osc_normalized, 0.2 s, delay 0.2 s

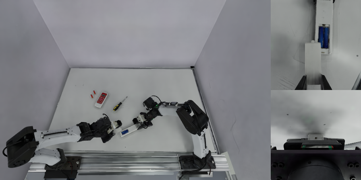R 226 -46 17, -34 69 -64, -90 -44 0, 35. L 165 117 59, 24 -43 -87, -87 -49 1, 22. Camera -116 -25 964, 56 -1 -83, -1 -100 0

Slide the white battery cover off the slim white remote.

[0.000, 0.000, 0.000, 0.000, 0.000, 0.000, 1.00, 0.084, 0.069, -0.006, -0.014, -0.004, 0.091, 0.64]
